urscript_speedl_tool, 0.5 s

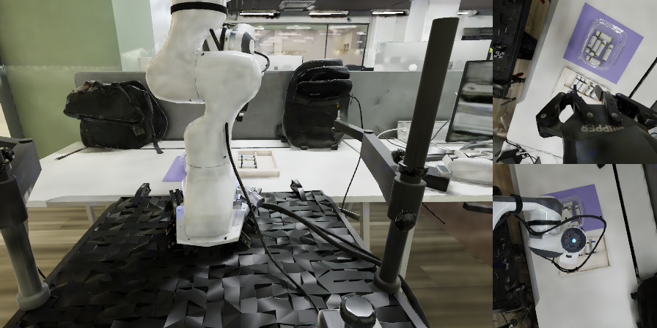R -39 214 1127, -10 99 -6, -45 1 89, 48. Camera 443, 0 35 94, 100 0 0

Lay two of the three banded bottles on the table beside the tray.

speedl(in_tool([-0.064, 0.025, 0.104, -0.02, -0.06, 0.35]), a=5)
rq_move(116)
